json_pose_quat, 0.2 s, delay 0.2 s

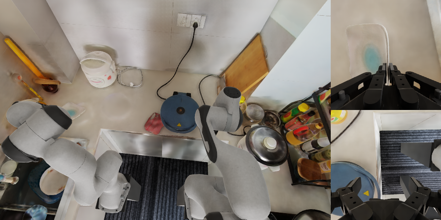R 322 -265 507, -3 2 -100, -100 2 3, 85. L 367 703 318, 32 -10 -94, -91 26 -34, 5. Camera -93 -34 1405, 48 3 -88, 10 -99 2
{"right": {"position": [0.322, -0.265, 0.507], "rotation": [0.005, 0.700, -0.714, -0.016], "gripper": 0.085}, "left": {"position": [0.367, 0.703, 0.318], "rotation": [0.101, -0.593, 0.787, -0.138], "gripper": 0.005}}

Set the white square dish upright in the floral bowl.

{"left": {"position": [0.365, 0.702, 0.329], "rotation": [0.104, -0.594, 0.786, -0.138], "gripper": 0.000}}
